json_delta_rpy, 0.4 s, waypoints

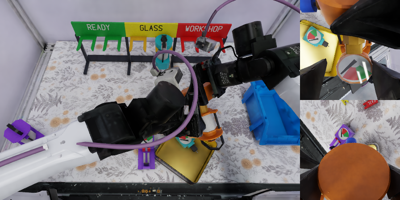R 297 -120 254, 24 69 -68, 66 -63 -40, 87. L 208 -98 253, 49 -65 -59, -27 -75 60, 75. Camera 14 7 708, 50 0 -87, 1 -100 1

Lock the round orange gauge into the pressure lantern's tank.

{"right": {"position": {"x": 6.7, "y": -2.2, "z": 1.5}, "rotation": {"roll": 0.0, "pitch": -2.0, "yaw": -0.6}, "grip": 0.47}, "left": {"position": {"x": -10.5, "y": 16.2, "z": 17.7}, "rotation": {"roll": -1.4, "pitch": 0.3, "yaw": -1.5}}}
